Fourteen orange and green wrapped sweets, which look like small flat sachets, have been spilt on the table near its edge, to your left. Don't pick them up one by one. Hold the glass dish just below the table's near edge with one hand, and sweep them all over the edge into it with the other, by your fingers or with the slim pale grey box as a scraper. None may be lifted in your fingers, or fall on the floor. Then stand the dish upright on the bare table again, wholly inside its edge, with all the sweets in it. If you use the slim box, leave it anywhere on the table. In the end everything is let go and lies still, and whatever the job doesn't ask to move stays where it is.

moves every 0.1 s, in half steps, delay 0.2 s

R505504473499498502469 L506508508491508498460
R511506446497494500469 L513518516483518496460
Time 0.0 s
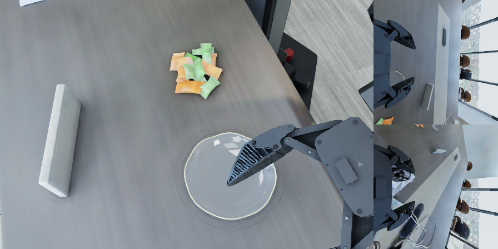C561 R381597450467557425409502542093e484577499 L507596272422556473466499594093e573585368

R518510409494490501474e499498504 L528536523477524494460
R521512387493488502487e495496509 L534542528470528493460e554478550
R535516376493484499500 L538546532470530493467e564470542
R535518373492484501500 L543550533469532490478
R535516370492484504500 L540548530469530490490
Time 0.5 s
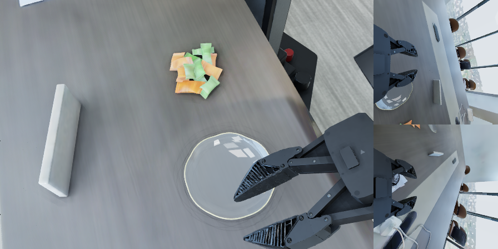C561 R384599431471554421407502536062e483577499 L510601278418553478488522597038e578583375

R538516370492486501500e471502507 L537546531469530490500
R545518371492486501500e466500513 L535544529468532492500e549466494
R554526378494484501500 L537544528468532492500e550466484
R558528379492484501500 L537548533469532490500
R557524381492484501500e466514485 L533546532470532493500
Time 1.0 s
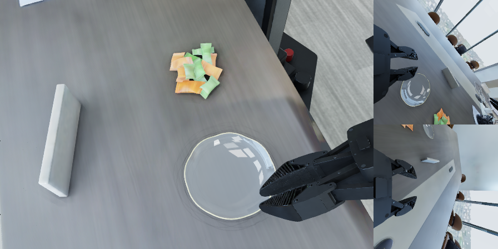C561 R393604399479548415403502525062e477579497 L519611286417553486519552583022e589577377

R562528385493486499500e462512487 L533544530470532493500
R566528386493484502500 L534542528468532492500
R572532388493484502500 L532538527468532492500
R572532391492486501500 L532536524467530493500
R580534395493486499500e471516466 L531536523467530493500
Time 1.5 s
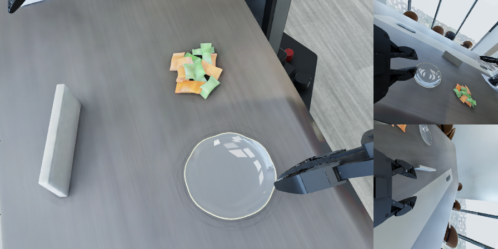C561 R409612366490542410401501511062e470584490 L527623296418557496548572549022e593574370

R581536399493486499500e466514466 L529534521468530494500
R581536409493486502500 L527528517467530496500e535468480
R579536415494488501500 L532526518465530495500e550456500
R565526431496490499500 L532526524468530492500e545460511
R545518449497492500500e469506477 L531524526472528493500e544460516
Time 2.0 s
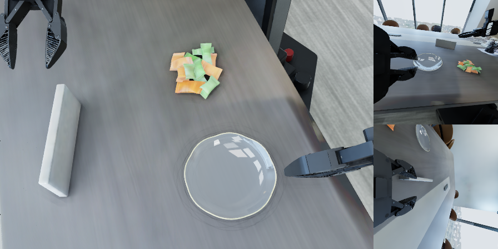C561 R427620344499536407400500501062e466587482 L533631302420560500559579518022e593573364

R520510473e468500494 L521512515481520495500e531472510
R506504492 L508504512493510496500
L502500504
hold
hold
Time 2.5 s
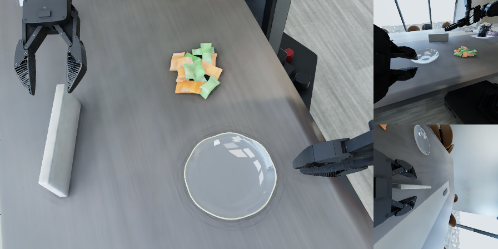C561 R434624335503535406400501497062e463589476 L537635305422563503563578498022e599567366

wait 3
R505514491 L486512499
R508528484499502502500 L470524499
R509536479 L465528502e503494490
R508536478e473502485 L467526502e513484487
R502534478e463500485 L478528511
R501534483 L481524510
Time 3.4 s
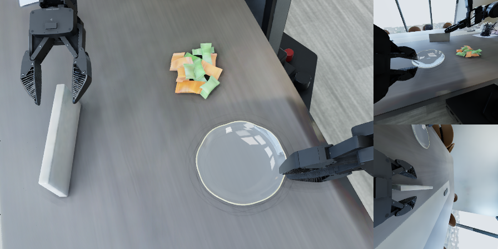C561 R436630331502533406400500498062e463589473 L531639304422562501562578498022e599567366

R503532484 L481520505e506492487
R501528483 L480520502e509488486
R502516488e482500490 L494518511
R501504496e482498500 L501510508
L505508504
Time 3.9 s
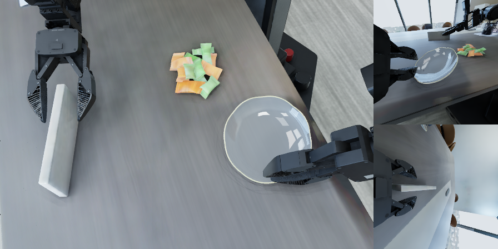C561 R436637328502534406400500498062e458590469 L526643305422562502562578498021e600566364

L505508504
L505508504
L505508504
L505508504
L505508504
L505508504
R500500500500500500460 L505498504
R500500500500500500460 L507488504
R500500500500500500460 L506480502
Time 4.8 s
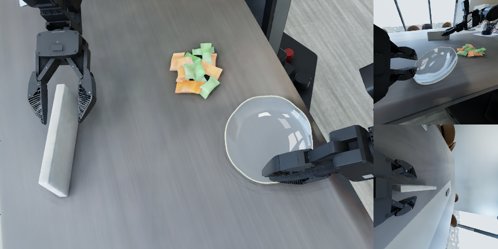C561 R436637328502534406400500498054e456589469 L526643305422563502563578498021e601565363

R500500500500500500464e478496505 L504476498e519476495
R500500500500500500476e473494504 L507472498e525468492
R500500500500498500478 L514474501
R501500498500500500478 L531472513
R500500500500502500478 L550470521
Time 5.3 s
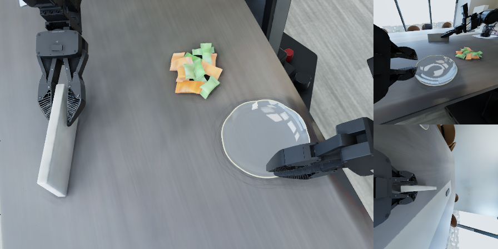C561 R436637328502534406400500497022e453589470 L527638305422563502563578498021e604560364

L567484538e534454534
Re476494504 L573496547e535450539
Re473494504 L578504557
L576502555
L561498543
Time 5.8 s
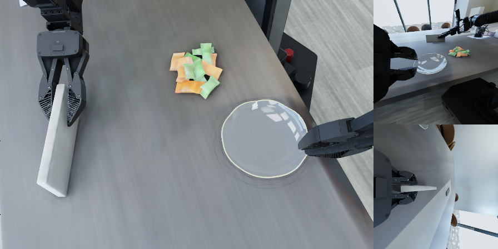C561 R436637328502534406400500498022e452588470 L544634316422563503563578498021e611551372

L547498534
L524498515e509478508
L507498504e505488497
L497496500
hold
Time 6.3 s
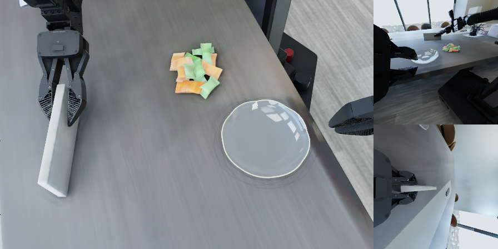C561 R436637328502534406400500498022e451588470 L554634323423563502563577498021e614545379

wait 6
L486514499
L471528497
L464532496
L467530496
L473524498
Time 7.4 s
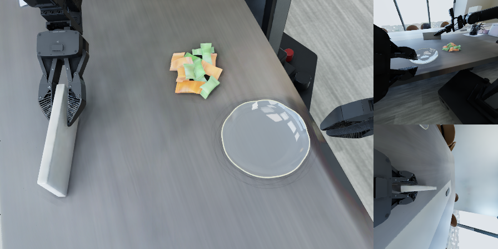C561 R436637328502534406400500498022e450588470 L549638323423563503563577498021e613548378

L477520499
L479520501
L479520501
L487512500
L496504499
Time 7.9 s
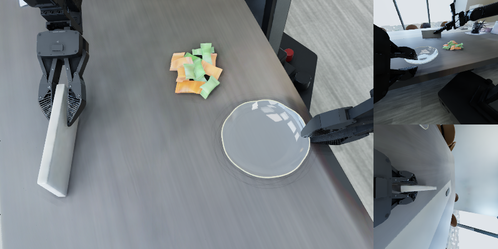C561 R436637328502534406400500498022e450588470 L543643322423563503563577498021e611552377

hold
hold
L501502498500500500480
L501502498500500500480
L500502500500500500488
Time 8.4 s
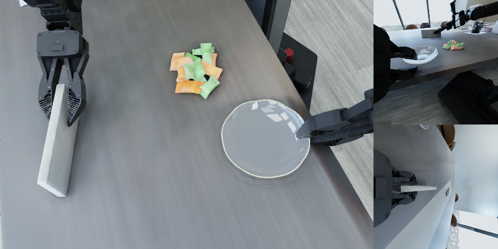C561 R436637328502534406400500498022e450588470 L542644323423563503563577498017e610553377

hold
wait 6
R504490501 L514478511
R509482505 L528458523497500500498
R527484512498496499490 L551464555
R539494519 L566482583
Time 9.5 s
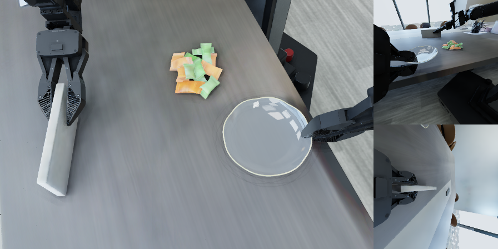C561 R436636328501534406400500498022e450588471 L544642324423564503563577498004e611551379

R549500525501494498490 L576494599
R556498526500492500490 L573492600e513428560
R557498529500494500490 L574494602e510426550
R559500529500494500490 L576498609
R559502529500494500490 L574516602
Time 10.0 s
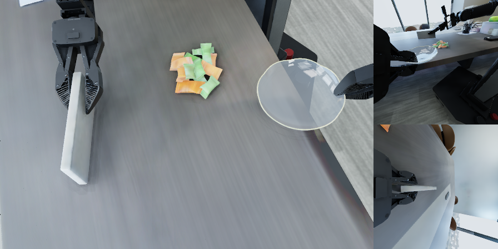C561 R447634334506534406400500494022e453587478 L564638347423563501563577496004e615536395

R555502528500494500490 L573534597
R555502528501494498490 L556560580e498510499
R554502526500494500490 L540580567e497536485
R555502528498494499490 L513588547
R554504526500494497490 L490590528
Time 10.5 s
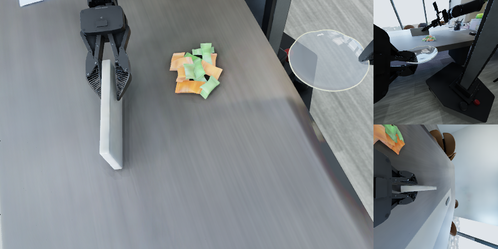C561 R461635340510534407401499489022e456586484 L580650369423564502564577496004e614533401

R552506528500494500490 L459556500
R551504526500494500490e526494522 L442522486
R549506525501494498490e529494519 L435502478e503502487
R547502521500496497490 L434496479e506498484
R537500515 L443494484
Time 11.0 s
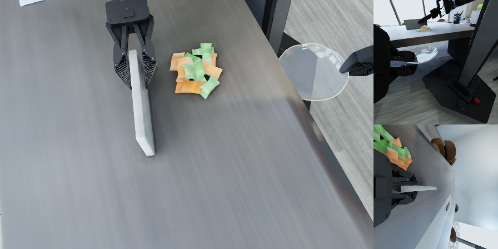C561 R473637347515535407401500484022e459584489 L572663370423564501564577497004e611543399

R531500513500496500490 L448494488
R515500507 L468496489
R507498504 L484494494
R504498501 L496496499
R504498501 L496496499
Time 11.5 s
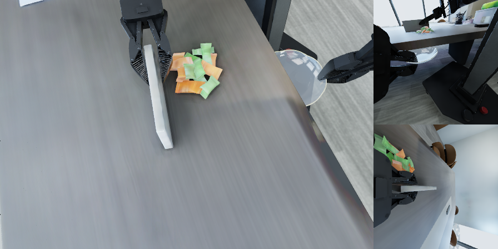C561 R478637350517534408402500482022e462583491 L563663367423564502564577497004e612543397

R504498501
R504498501 L498496499
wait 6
R517500504
R536500507
R559500510 L499500502
R571498512
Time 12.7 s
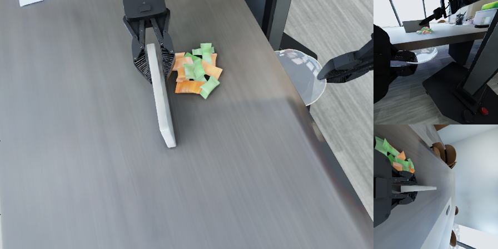C561 R482637351517534408402499481022e464583492 L562662367423563502563577497004e612543398

R579498514
R581498515
R581502515e545494506 Le505496488
R578504515501496498490e541494503 Le506496487
R566502511501482498490 L502502504
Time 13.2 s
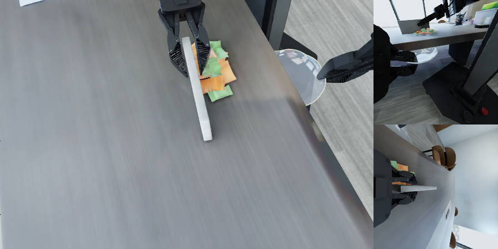C561 R499636354517534408402499481022e470583493 L562662367422563502563578497004e612543397

R556502505501468498490
R540502502499464502490
R536498501497466500490
R519502503500480500490
hold
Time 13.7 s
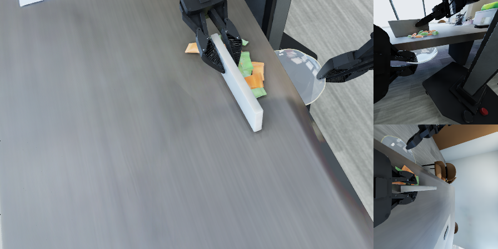C561 R516636356541534415410501456022e469584491 L562662368422563502563578497004e612543396

hold
hold
hold
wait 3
R510502500500488500490
R520502504500476500490
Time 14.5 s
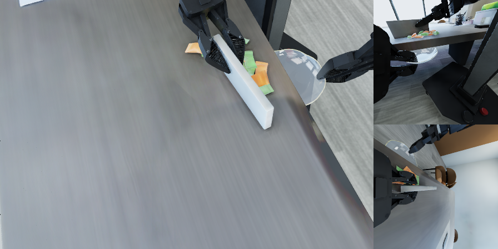C561 R516637356543534416411500454022e466584489 L562662368422563502563578497004e612542396

R514502501499476502490
R512502502499480502490
R513502503499482502490 L501500498
R513500503500484500490
R510500503500484500490
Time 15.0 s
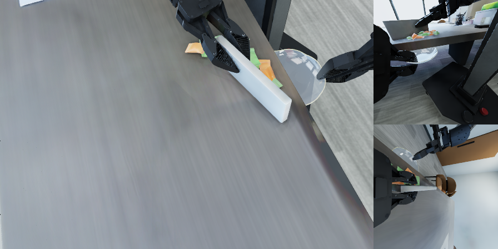C561 R521637357559534427422500437022e461586484 L562662368423563502563577497004e612542396

R510500503500484500490
R512500502500484500490 L500500500
R513500503499484502490 L499500502
R513500503499484502490 L497500503
R513500503500484500490 L498500506
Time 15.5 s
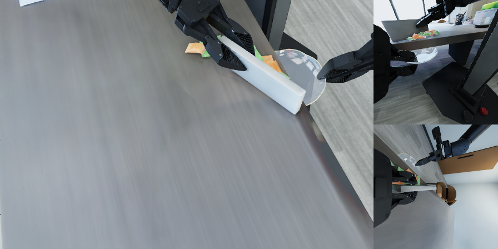C561 R524637359569534436431500427022e457587480 L562663368423563502563577497004e612542396

R510500503500484500490 L495500509
R512500505500482500490 L495498512e503494497
R512500505500482500490 L494498513e503494497
R512500505500484500490 L496500515
R511500506500484500490 L494500513
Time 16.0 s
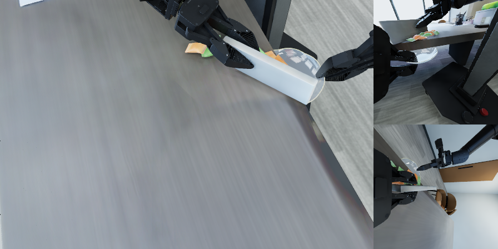C561 R527637361578534447444500417022e454588475 L562662369422563501563578497004e613542397

R511500506500484500490 L494500513
R510500510499492502490 L496500515
R511500515 L494500513
R513500521 L493500515
R513500521 L493500518
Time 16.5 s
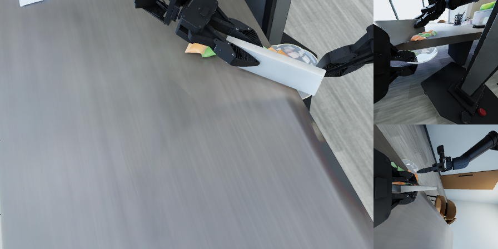C561 R529637363583535456454500411022e452588471 L561662372423563502563577497004e613541398

R512500520 L492500522
R512500520 L491500526e503492500
R512500520 L490498528e504490498
R513500521 L490498531
R513500521 L487498531
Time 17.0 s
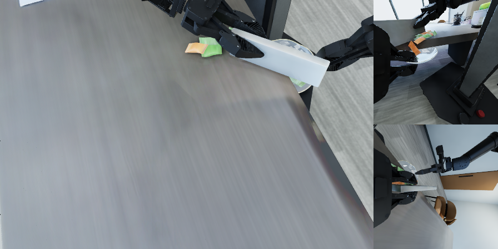C561 R532637368583535456454500411022e452588475 L559663376423563501563577497004e612540399

R513500521 L486500533
R512500520 L489500529
R512500520 L490500525
R512500520 L490498528e504492498
R513500521 L488498534e504490498
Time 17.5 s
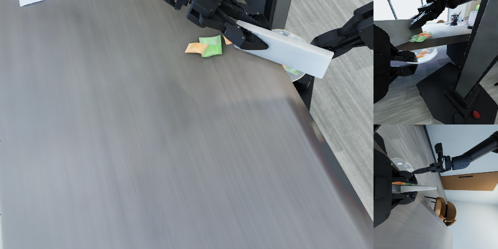C561 R535637373583535456454500411022e452587479 L557663384423563502563577497004e612538402

R513500521 L489498535
R513500521 L490500528
R513500521 L489500522
R512500523 L491500524
R512500523 L491498524e504496493
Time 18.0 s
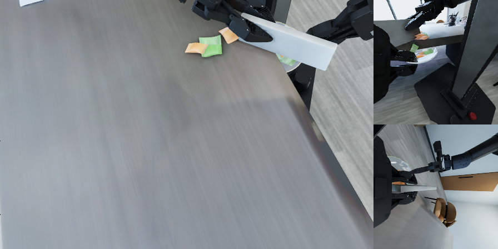C561 R538637378583535456454499411022e453586483 L555663390423563502563577497004e612537403

R512500520 L492498522e506496489
R512500520 L493498528
R513500521 L493500528
R513500521 L492500525
R513500521 L491500524
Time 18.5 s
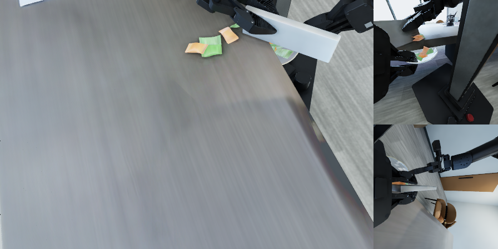C561 R540637383583535456454499411022e453584486 L553662395422563502563578497004e612536403

R512500520 L494500523e502498494
R513500521e514496517 L492500522e505498491
R512500523e514494517 L493500528
R512500523 L494500526
R505500512 L497500516
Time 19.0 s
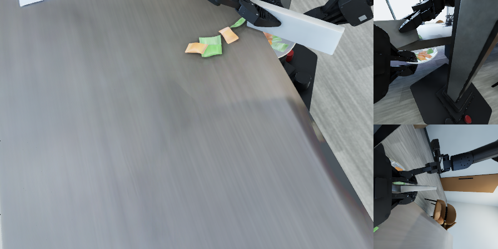C561 R543637388583535456454499411022e454583489 L551662400422563502563578497004e612536404

R503500503 L499500507
R502500501
hold
R491498477500504500490 L502500501
R477498452498510499490 L503500500
R461496418498516499490 L505500497
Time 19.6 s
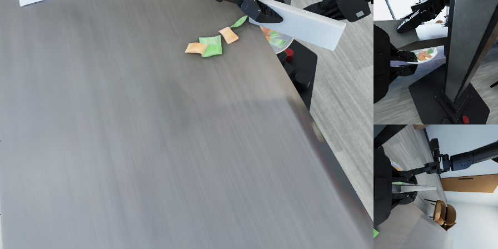C561 R543637390583535456453500412022e455583491 L550662402422563502563578497004e612536405

R451498402500520500490 L507500495
R443496390500524500490 L505500494e508500481
R442496392500524500490 L505500494e508500481
R430496403499524502490e522512467 L506500499
R417496413499524502490e516510474 L505500497
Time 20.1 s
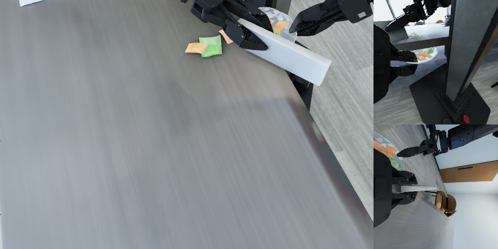C561 R533636368575534444440501420022e458586484 L551662401423563501563577497004e612536403

R399502437500524500490 L505500494
R391500453500524500490 L505500494
R388504488500524500490 L505500494
R392502514500524500490 L507500495
R413506552502524501490 L507500495
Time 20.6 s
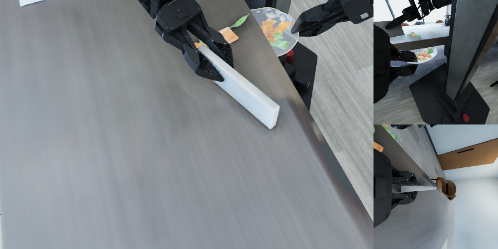C561 R507635351560533427423500436022e458586483 L553662401423563502563577497004e613536402

R430504572500522500490 L505500494
R450506586501516498490 L505500494
R451508587503516500490e512454580 L505500494
R464504572501514498490e515460564 L504500495
R473506558501512498490 L504498495
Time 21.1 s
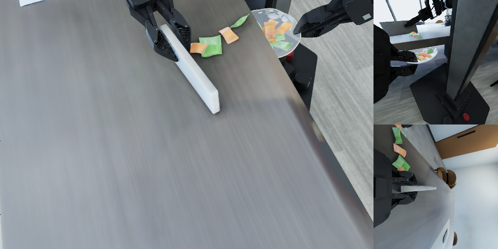C561 R490636366547534419414500450022e455579497 L554662400423563502563577497004e613536401

R484504531 L504498495
R495502512 L503500497
hold
hold
hold
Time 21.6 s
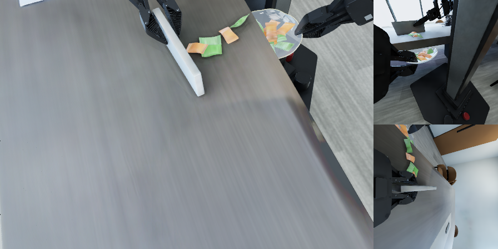C561 R485637376542534416411500455022e458573507 L554662399423563502563577497004e613535401

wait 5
R517500504 L500500497
R535500508 L501500496
R560500519 L501500496
R572500523 L501500496
R575500526501492498490
R569500523501488498490 L501500496
R539500512500492500490
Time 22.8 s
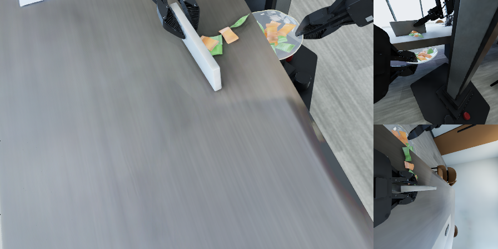C561 R496637380543534416411500455022e461572509 L555662399423563502563577497004e613535401

R516500506e513500503
Re512500502
hold
hold
hold
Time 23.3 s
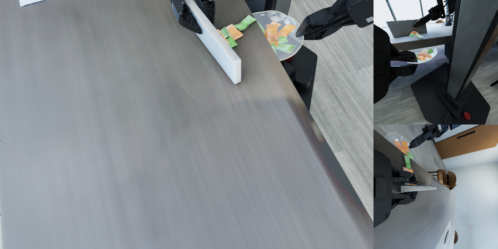C561 R503637382546534418413500451022e463571509 L555662398423563502563577497004e613536400

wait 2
R512500505 L499500502
R522500511
R525500513500494500490 L497500503
R522500511500490500490 L498500506
R518500507500486500490 L498500506
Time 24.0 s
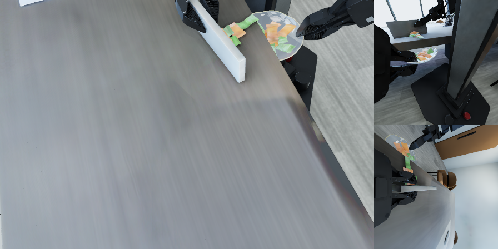C561 R507637384548534419414500449022e463571509 L555662398423563502563577497004e613536400

R518502507500484500490 L498500506
R515502507502484501490 L498500506
R516502508502484501490 L498500506
R515500507499486502490 L498500506
R512500507499486502490 L499500504
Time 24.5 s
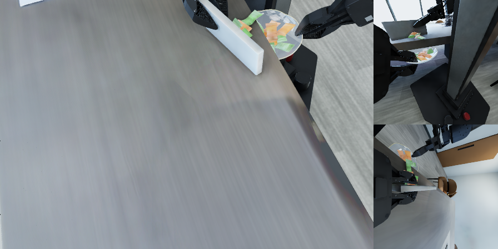C561 R512637386559534427422500438022e461573508 L554662399422563502563578497004e613536401

R512502510500486500490 L499500504
R511502509500488500490 L499500504
R512502510500488500490 L499500507
R512502510500490500490 L499500507
R511502512 L499500507
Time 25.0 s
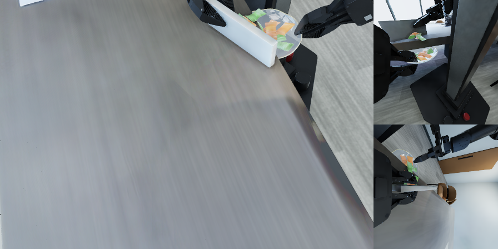C561 R516637388567534434430500429022e459574506 L554662400422563502563578497004e613536401

R513502516 L501500506
R516502518 L499500507
R517500520 L499500507
R516500518 L500500510
R514500517 L499500507
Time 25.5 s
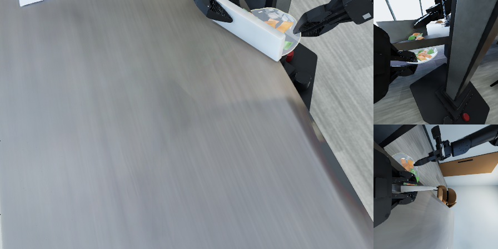C561 R519637391568534435431500427022e459573507 L554662401422563502563578497004e613536402

R516500518 L499500507e504500493
R516500518 L501500508e504500493
R516500518 L501500511
R516500518e514492511 L501502508
R516500518e514490511 L499502507
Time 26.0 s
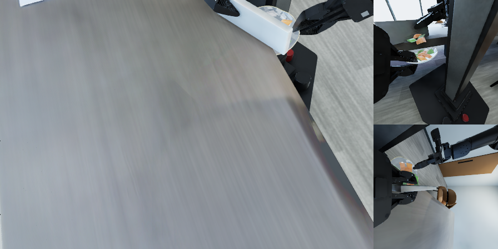C561 R523637395568534435431500427022e460571509 L553662403422563502563578497004e613536401

R514500517 L498500509
R513500516 L497500510
R514502517 L497500513
R516500518 L496500517
R515502520 L496500517
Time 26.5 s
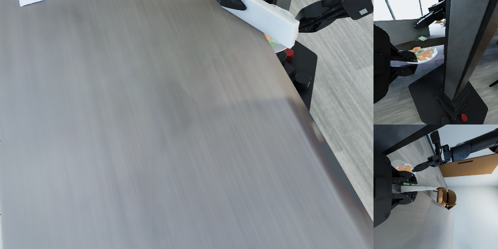C561 R526637399568534435431500427022e462570511 L552662404422563502563578497004e613536402

R515502520 L496500520
R516502518 L495500522
R516500518 L495502525e500502497
R517500520 L495500525e501502496
R510502513 L497500516
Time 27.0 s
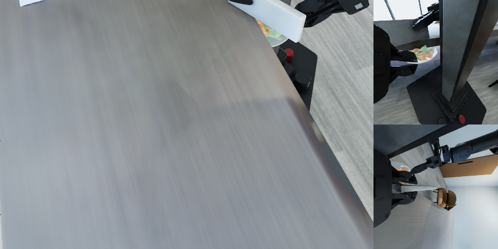C561 R530637403568534435431500427022e462568513 L551662408422563502563578497004e612536404

R505502507 L499500507
hold
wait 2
R479500488502504501490 L515504492
R458498473502508501490 L532504483
R429494454500516500490 L551504470
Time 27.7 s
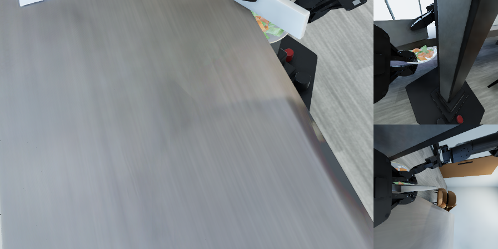C561 R531637404568534435431500428022e463568513 L551662411422563502563578497004e612536403

R412496443500520500490 L563502464
R404498434499520502490 L572500461
R404494431499520502490 L577500460
R404494428499520502490e512518482 L565470463
R407494428499518502490e516522477 L549440466
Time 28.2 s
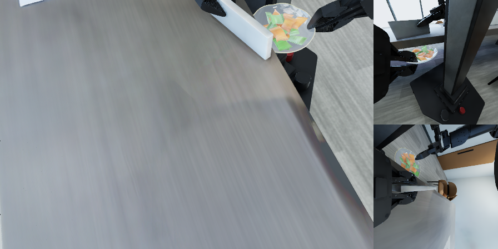C561 R510636390557535425420501440022e461570511 L566662402422563502562578497004e615532397

R405496427499520502490 L525412476
R404496428499520502490 L509402479e519402458
R407496428497520500490 L475412471e514412455
R407496428497518500490 L447428464
R413498433499516502490 L415458455
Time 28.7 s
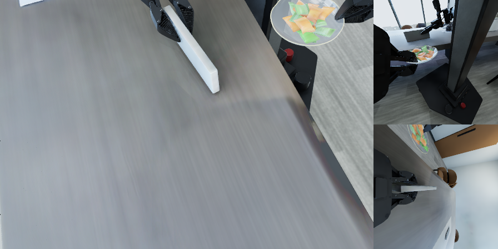C561 R488636373543534416411501454022e463575505 L571643394423564502564577497004e619518389

R420496439499516502490e509526461 L401486457
R442502460500510500490e510520469 L392494455
R459508474500506500490 L391496453
R476508488 L389496452
R491502495 L388496454
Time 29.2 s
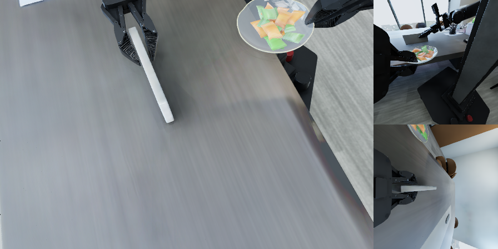C561 R472636361534534413407500464022e464580497 L551639385424565502564576498004e620514383

R496500499 L400502458
R496500499 L408508463
R496500499 L438518477
R496500499 L462522489
L488518498
